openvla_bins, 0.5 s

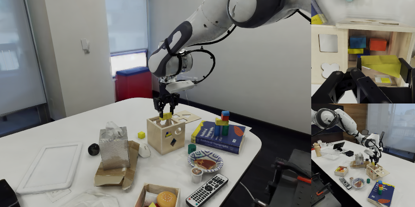R 53 53 1016, 1 93 37, -82 22 -53, 59. Camera 599, -2 -93 -36

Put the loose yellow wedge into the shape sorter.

126 129 133 128 130 128 57
